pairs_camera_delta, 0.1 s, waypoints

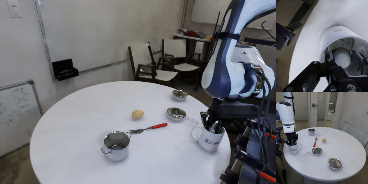R 302 160 658, -5 88 48, -100 -2 -6, 37. Camera 513, 5 -88 -47

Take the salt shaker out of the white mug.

position x=+0 y=-1 z=+0 rotation rx=+0.0 ry=-0.3 rz=-0.2 grip=-1
